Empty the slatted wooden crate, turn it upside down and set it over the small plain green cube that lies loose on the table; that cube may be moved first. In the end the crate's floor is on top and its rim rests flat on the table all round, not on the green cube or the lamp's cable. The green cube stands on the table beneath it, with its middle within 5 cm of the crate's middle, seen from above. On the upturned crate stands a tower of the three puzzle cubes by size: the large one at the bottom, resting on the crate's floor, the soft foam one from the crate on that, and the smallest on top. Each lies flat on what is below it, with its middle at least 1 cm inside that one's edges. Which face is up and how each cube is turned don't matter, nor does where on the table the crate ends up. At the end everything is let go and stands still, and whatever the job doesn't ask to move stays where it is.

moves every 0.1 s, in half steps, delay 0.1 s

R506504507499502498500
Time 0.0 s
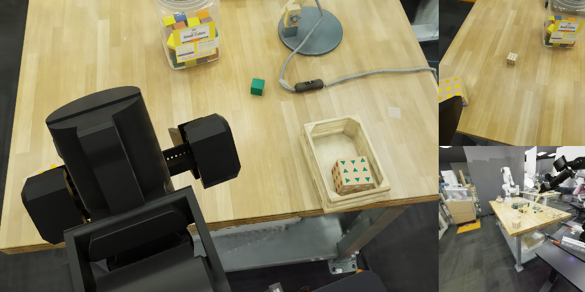C563 R473602299472563573593500536086

R521518527496504495500
R545536551491508490500
R572554573485510486500
R600572585481512485500
R631590588476514484500
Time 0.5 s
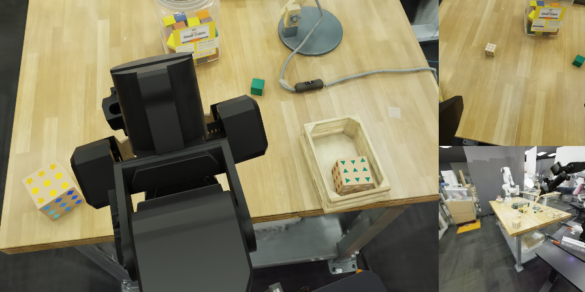C563 R484611310481570569595496531086

R656602581475516487500
R674614565474516491500
R685620545474516497500
R688624521475514499500
R679620497478514502500
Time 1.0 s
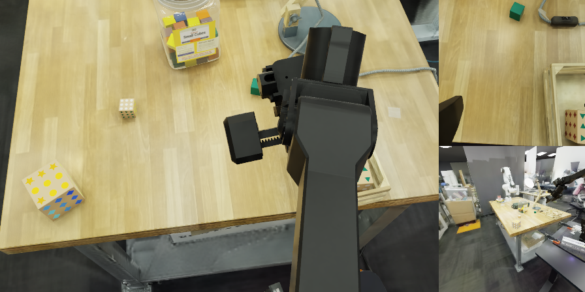C563 R525640326495585552598495518086

R659612480483512505500
R631594471487510506500
R598572473491508505500
R558542483495504504500
R521516494
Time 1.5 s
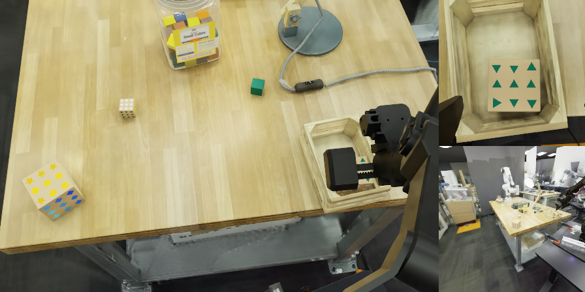C563 R559664320495591541600501509086

hold
hold
hold
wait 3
R494510502500500500481
R485518505500500500481
